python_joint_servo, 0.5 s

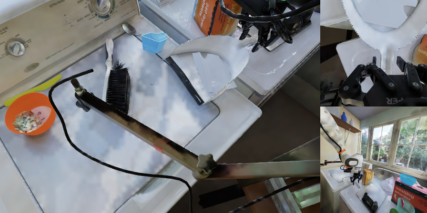R joints 35 4 -15 -144 6 148 92, 162 -436 53, 4 2 -100, 22 -98 -1, 52. Camera 566 -62 533, -13 -44 -89, -96 28 0
arm.servo_j([0.605, 0.068, -0.260, -2.512, 0.109, 2.580, 1.599])
arm.gripper.move(0.052)

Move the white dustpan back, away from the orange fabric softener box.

arm.servo_j([0.595, 0.068, -0.252, -2.520, 0.113, 2.588, 1.591])
arm.gripper.move(0.053)
